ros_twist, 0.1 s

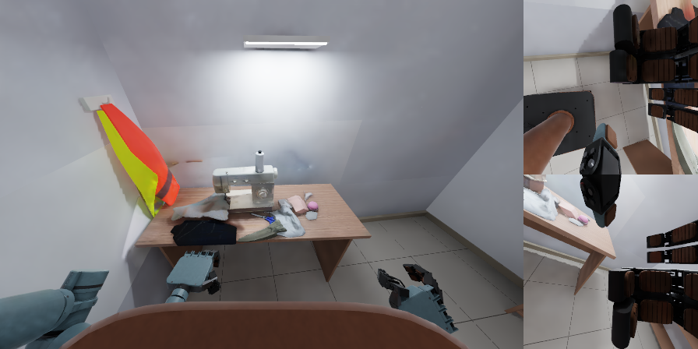R 272 -423 178, 80 0 -60, 2 100 3, 70, tips -75 -65 114, -91 -147 119, -68 -160 116, -14 -82 62, 5 -92 53. L 293 187 102, -17 -4 -98, 93 32 -18, 70, tips -74 69 111, -87 150 115, -64 163 113, -12 82 61, 8 92 54. Base. Camera 54 0 711, 84 0 -55, 0 -100 -1

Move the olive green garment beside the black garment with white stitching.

right_twist: {linear: {x: 0.000, y: 0.000, z: 0.000}, angular: {x: 0.00, y: 0.00, z: 0.00}}
right_gripper: {position: 0.073}
right_thumb: {thumb_x: 0.000, thumb_y: 0.000, thumb_z: 0.000}
right_index: {index_x: 0.000, index_y: 0.000, index_z: 0.000}
right_middle: {middle_x: 0.000, middle_y: 0.000, middle_z: 0.000}
right_ring: {ring_x: 0.000, ring_y: 0.000, ring_z: 0.000}
right_little: {little_x: 0.000, little_y: 0.000, little_z: 0.000}
left_twist: {linear: {x: 0.000, y: 0.000, z: 0.000}, angular: {x: 0.00, y: 0.00, z: 0.00}}
left_gripper: {position: 0.073}
left_thumb: {thumb_x: 0.000, thumb_y: 0.000, thumb_z: 0.000}
left_index: {index_x: 0.000, index_y: 0.000, index_z: 0.000}
left_middle: {middle_x: 0.000, middle_y: 0.000, middle_z: 0.000}
left_ring: {ring_x: 0.000, ring_y: 0.000, ring_z: 0.000}
left_little: {little_x: 0.000, little_y: 0.000, little_z: 0.000}
cmd_vel: {linear: {x: 0.050, y: -0.002}, angular: {z: -0.03}}
